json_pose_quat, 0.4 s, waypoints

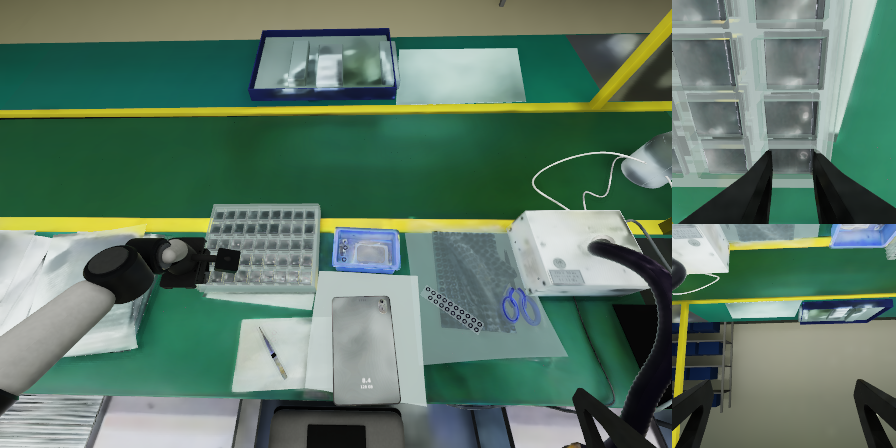R 279 -262 380, 79 -3 -61, 5 100 1, 89. L 494 287 46, 0 1 -100, -100 -1 0, 25. Camera 298 -26 652, 47 3 -88, 1 -100 -3
{"right": {"position": [0.279, -0.262, 0.380], "rotation": [0.441, 0.024, 0.897, -0.004], "gripper": 0.089}, "left": {"position": [0.494, 0.287, 0.046], "rotation": [0.002, -0.712, 0.702, 0.002], "gripper": 0.025}}

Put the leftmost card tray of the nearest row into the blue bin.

{"left": {"position": [0.493, 0.287, 0.052], "rotation": [-0.004, -0.709, 0.705, 0.002], "gripper": 0.021}}
